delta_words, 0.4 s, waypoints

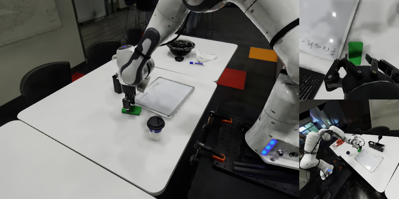R -110 632 798, 1 100 -1, -24 0 -97, 74. Camera 663, 0 59 81, 100 1 0

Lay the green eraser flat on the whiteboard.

R left 5 down 16 away 5 tipaway 1 open 1
